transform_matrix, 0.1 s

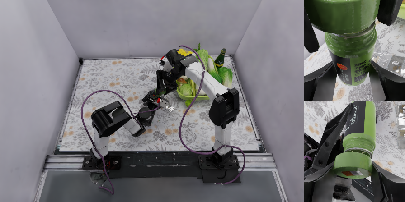R 321 -15 189, 7 56 -83, 29 -81 -52, 49. L 353 26 118, 95 -32 6, -23 -79 -57, 49. Camera -197 11 943, 52 3 -85, 0 -100 -3
right matrix: 0.955 0.287 0.072 0.321 0.200 -0.806 0.557 -0.015 0.218 -0.518 -0.827 0.189; gripper: 0.049
left matrix: -0.227 -0.231 0.946 0.353 -0.522 -0.791 -0.319 0.026 0.822 -0.566 0.059 0.118; gripper: 0.049

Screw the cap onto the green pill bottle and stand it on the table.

right matrix: 0.957 0.281 0.077 0.328 0.196 -0.815 0.546 -0.007 0.216 -0.507 -0.834 0.167; gripper: 0.007
left matrix: -0.229 -0.236 0.944 0.353 -0.519 -0.791 -0.324 0.026 0.824 -0.564 0.059 0.118; gripper: 0.006
